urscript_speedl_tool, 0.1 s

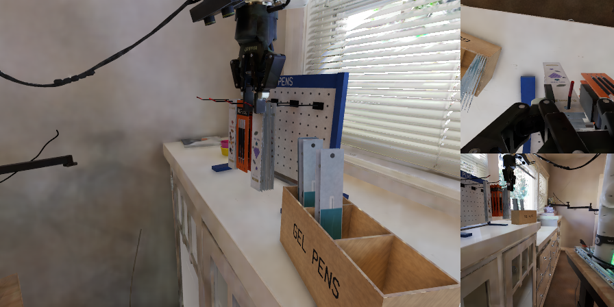R 45 43 486, -1 100 -2, -51 1 86, 33. Camera 272, 0 27 96, 100 0 0

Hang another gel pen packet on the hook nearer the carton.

speedl(in_tool([-0.030, -0.001, 0.002, 0.00, 0.00, 0.00]), a=5)
rq_move(201)
